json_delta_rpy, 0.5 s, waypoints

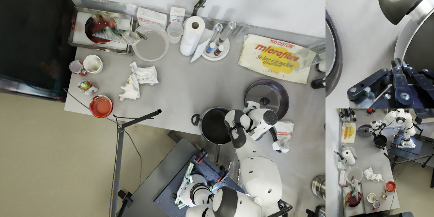R 516 131 83, 0 0 -100, -94 34 0, 4. Camera 212 496 1090, 3 3 -100, 66 -75 0

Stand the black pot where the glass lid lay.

{"arm": {"position": {"x": 6.3, "y": -0.4, "z": 0.1}, "rotation": {"roll": 0.1, "pitch": -0.3, "yaw": -0.3}, "grip": 0.00}}
